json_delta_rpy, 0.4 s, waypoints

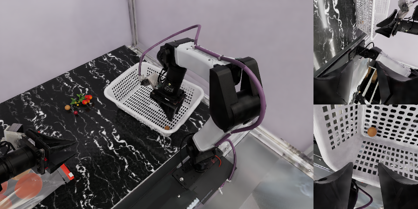R 174 -331 111, 4 27 -96, 32 -92 -24, 42. L 238 13 188, 20 -88 -43, 11 -42 90, 40. Camera -126 2 698, 48 -42 -77, -66 -75 0

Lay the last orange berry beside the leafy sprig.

{"right": {"position": {"x": 0.2, "y": -4.3, "z": -11.7}, "rotation": {"roll": -1.2, "pitch": -2.2, "yaw": 0.2}, "grip": 0.49}, "left": {"position": {"x": 0.0, "y": 0.2, "z": -0.1}, "rotation": {"roll": 0.1, "pitch": 0.0, "yaw": 0.0}}}
